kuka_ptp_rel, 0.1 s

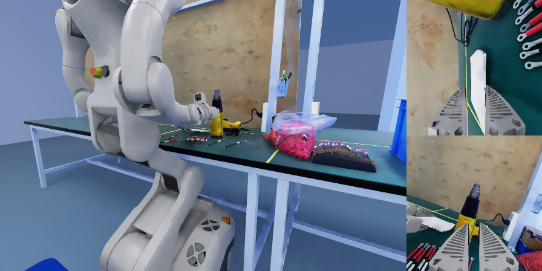R joints -123 -15 -12 -120 -13 6 -9, 487 -118 167, 98 20 -4, 20 -94 28, 25. L joints 84 21 40 -101 72 42 -22, 626 126 48, 91 1 -42, -42 -1 -91, 49. Camera -435 -601 253, 84 50 -20, 51 -86 0

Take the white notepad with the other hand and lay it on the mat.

R: PTP_REL {A1 -0.16, A2 1.53, A3 0.23, A4 -1.02, A5 2.39, A6 -3.06, A7 0.78}
R: GRIP(26.7)
L: PTP_REL {A1 2.49, A2 -0.40, A3 -0.78, A4 -2.30, A5 -1.02, A6 0.79, A7 1.58}
L: GRIP(50.2)
